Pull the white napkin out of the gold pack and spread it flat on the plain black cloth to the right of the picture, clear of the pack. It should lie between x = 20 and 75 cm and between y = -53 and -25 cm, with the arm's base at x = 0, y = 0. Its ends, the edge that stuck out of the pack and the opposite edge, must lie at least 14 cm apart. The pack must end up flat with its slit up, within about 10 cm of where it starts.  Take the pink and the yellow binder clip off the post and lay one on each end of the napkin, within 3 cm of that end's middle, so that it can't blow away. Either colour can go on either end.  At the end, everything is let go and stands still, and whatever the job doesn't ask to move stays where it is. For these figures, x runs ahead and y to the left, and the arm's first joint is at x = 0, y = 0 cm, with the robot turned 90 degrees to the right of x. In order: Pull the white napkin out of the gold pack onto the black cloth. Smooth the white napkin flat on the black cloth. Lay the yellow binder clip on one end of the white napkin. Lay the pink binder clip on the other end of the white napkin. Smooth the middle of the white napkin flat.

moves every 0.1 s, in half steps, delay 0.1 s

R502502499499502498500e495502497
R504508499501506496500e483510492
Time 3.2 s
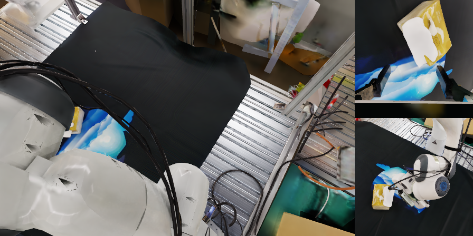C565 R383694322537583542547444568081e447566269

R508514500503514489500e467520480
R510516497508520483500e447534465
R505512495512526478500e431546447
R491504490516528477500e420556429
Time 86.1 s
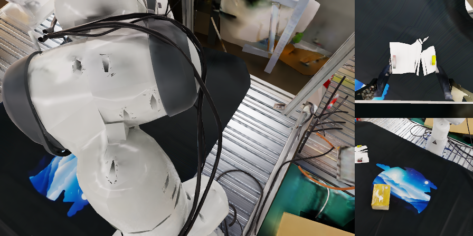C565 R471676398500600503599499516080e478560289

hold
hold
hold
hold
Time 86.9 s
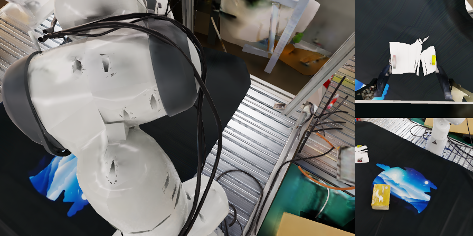C565 R471676397500600503599499516080e478560289

hold
hold
hold
hold
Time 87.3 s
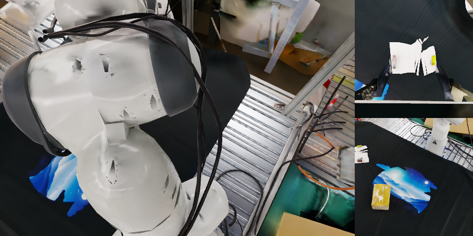C565 R471676397500600503599499516080e478560289

done
